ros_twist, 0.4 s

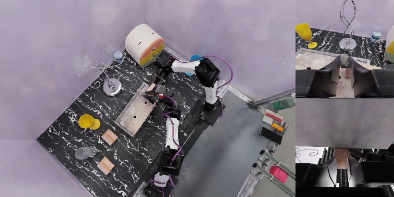R 377 -120 186, -3 100 -7, -100 -3 0, 21. L 372 -47 237, 96 29 0, 29 -96 0, 22. Camera 207 161 1056, 16 -23 -96, -79 -62 1

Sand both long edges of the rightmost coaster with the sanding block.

right_twist: {linear: {x: 0.000, y: 0.000, z: 0.000}, angular: {x: 0.00, y: 0.00, z: 0.00}}
right_gripper: {position: 0.000}
left_twist: {linear: {x: -0.024, y: 0.120, z: 0.009}, angular: {x: 0.01, y: -0.02, z: -0.64}}
left_gripper: {position: 0.000}
